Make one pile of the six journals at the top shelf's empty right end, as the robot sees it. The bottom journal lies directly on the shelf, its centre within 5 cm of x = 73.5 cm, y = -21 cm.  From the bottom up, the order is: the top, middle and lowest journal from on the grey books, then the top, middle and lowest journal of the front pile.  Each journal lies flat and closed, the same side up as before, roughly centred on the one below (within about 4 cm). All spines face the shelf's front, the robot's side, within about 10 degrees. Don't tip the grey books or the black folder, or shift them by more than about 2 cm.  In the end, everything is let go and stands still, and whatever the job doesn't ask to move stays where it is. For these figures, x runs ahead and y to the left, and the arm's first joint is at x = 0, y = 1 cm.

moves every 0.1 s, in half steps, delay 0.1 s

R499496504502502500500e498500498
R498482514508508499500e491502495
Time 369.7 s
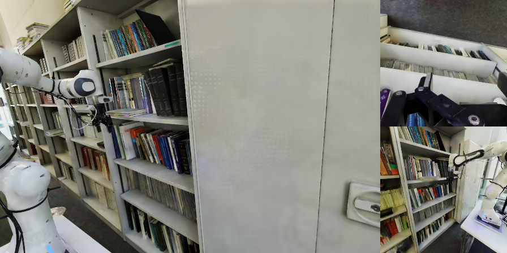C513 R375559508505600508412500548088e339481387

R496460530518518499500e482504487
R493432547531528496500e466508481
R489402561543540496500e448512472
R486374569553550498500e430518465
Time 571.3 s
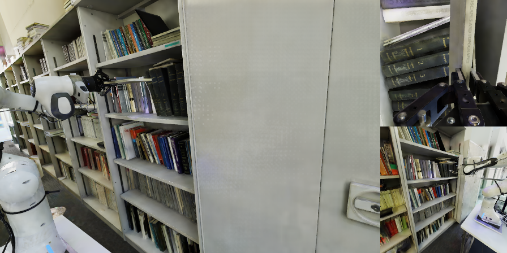C513 R408486501563499577499400500013e308497367

R530448436
R541438429
R529444440
R531440440
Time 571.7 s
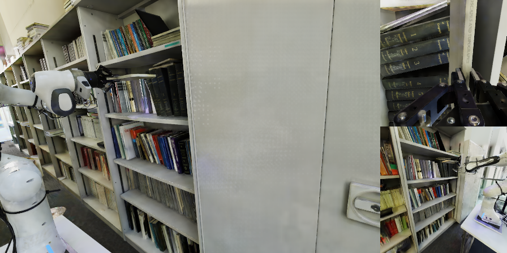C513 R416482493564499577498400500013e313497361

R533440440502494500490
R542434435502494500490
R530442446504494503490
R530442446504494503490
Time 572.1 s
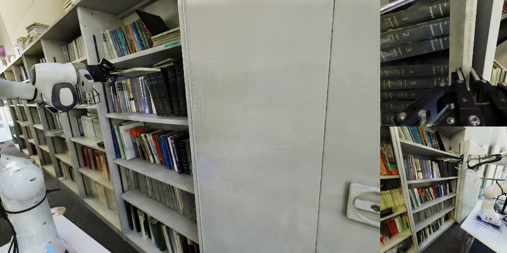C513 R424476486564499576498400500013e317497357

R533440444504492503490
R541436439502492502490
R530444448504492503490
R532444446504492503490
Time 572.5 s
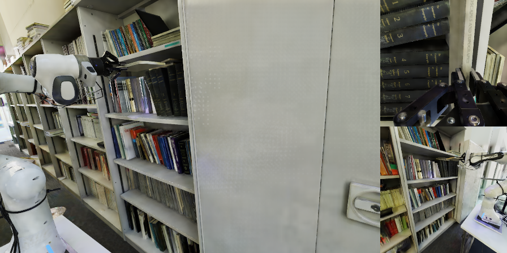C513 R431470479565499576498400501013e321498353

R532442446504492501490
R541440441504492501490
R530448450504492503490
R541432443504490503490
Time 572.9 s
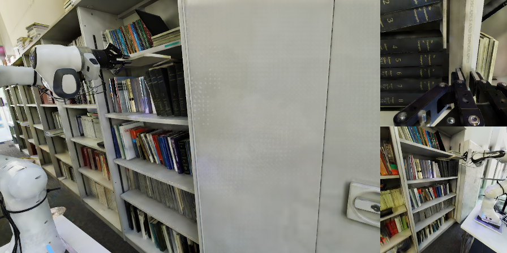C513 R439464472565499576498400501013e325498350

R552416435504490503490
R559388432504490503490
R565368433504490503490
R557354446504492503490
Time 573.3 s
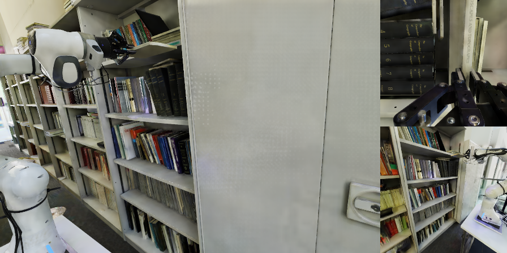C513 R448453463565499576498400501013e330498348

R551348459504492503490
R540364474504492503490
R535384483504492503490
R524422491502492502490
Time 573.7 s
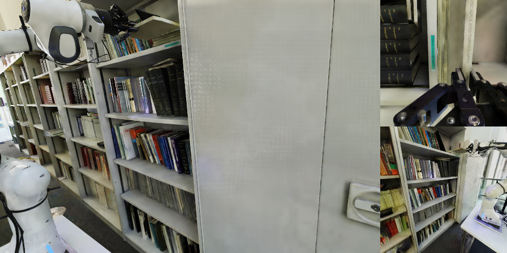C513 R454434457564499577498400500013e334495350

R515454494502494502490
R505474495504494503490
R499484494504492503490
R496488489504492503490
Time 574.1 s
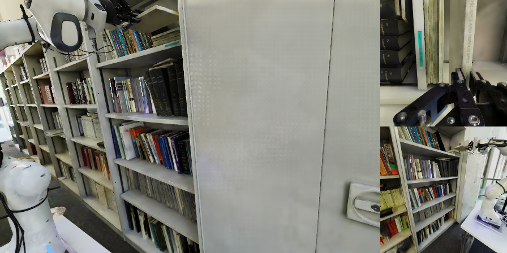C513 R457430458565499576497400501013e337493353

R494488487504492503490
R494490487504492503490
R491492491504494503490
R491498495
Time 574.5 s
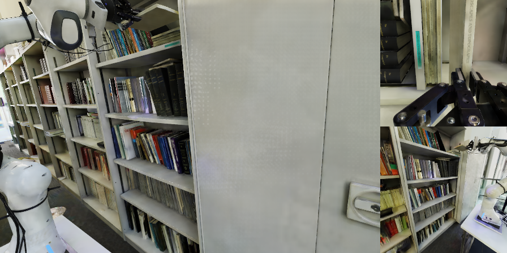C513 R457428457563499578499400499013e338493352

R492500499
R495504503
R499504504
R499504504
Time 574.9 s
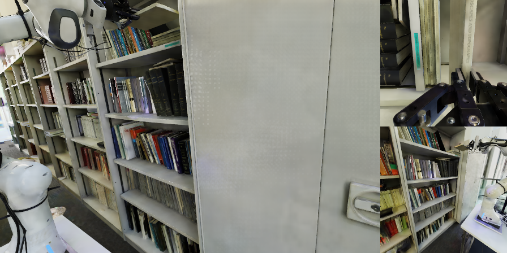C513 R456428456562498579499400499013e339494351

R502504502
R502504502
R502504502
hold
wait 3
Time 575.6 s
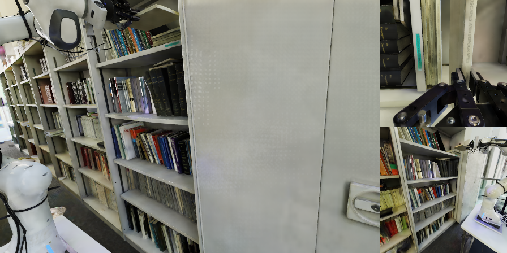C513 R456429457562499579499400499013e339493352

hold
R514502516
R525506534
R542508557
R556508575
R554504571
R560498572
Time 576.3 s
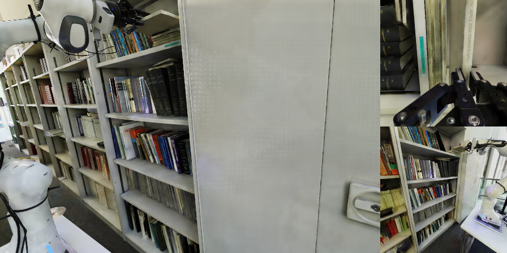C513 R461433466562500579500400500013e343490356

R562494572
R555494563500500498490
R555496563
R555498563
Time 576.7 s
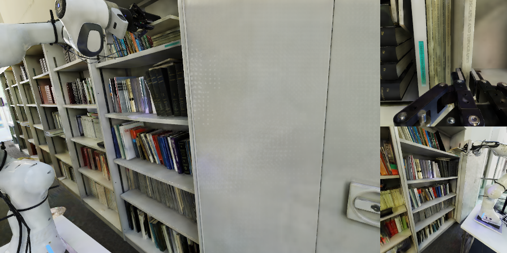C513 R468433475562499578499400500013e350487362

R555500563
R557502563
R552502558
R549502554
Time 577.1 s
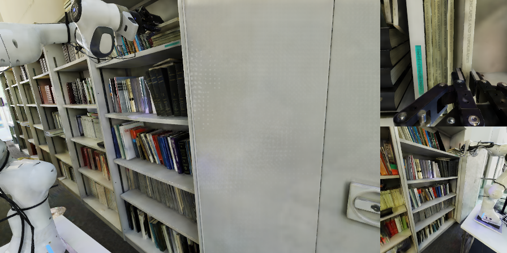C513 R474434483562499579499400499013e356484369

R542502545
R537502538
R533500533
R532502531
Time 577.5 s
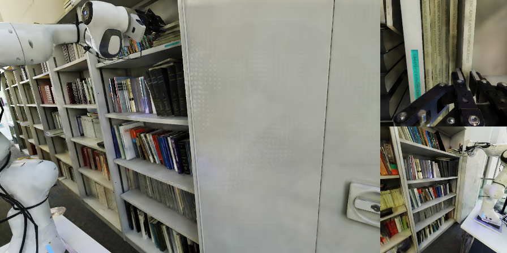C513 R479434488562499578499400499013e360483374

R525502522
R520502517
R515502510
R511502508
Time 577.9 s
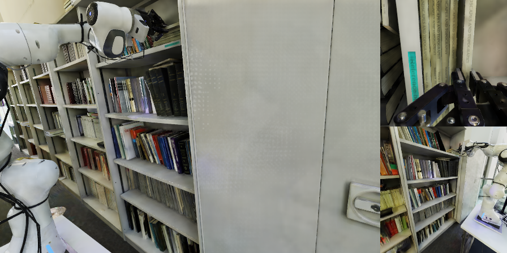C513 R481433490562498578498400499013e362483377

R508502503
R506502501
R504502501500500502516
R504502501500500502516
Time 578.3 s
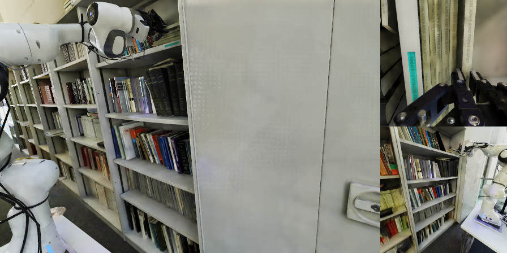C513 R481433491562498578498400499013e362483377

R504502501500500502516
R504502501500500502508
R504504501
R504506501
